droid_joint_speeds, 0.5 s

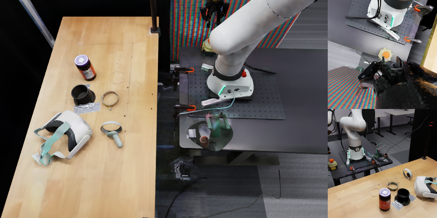R joints -55 -25 -25 -163 -13 121 2, 50 -258 163, -10 29 -95, 94 33 1, 48. Camera 237 600 904, 3 -45 -89, -100 -6 -1

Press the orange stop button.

[0.00, 0.17, -0.04, -0.12, -0.01, 0.29, -0.02, 1.00]
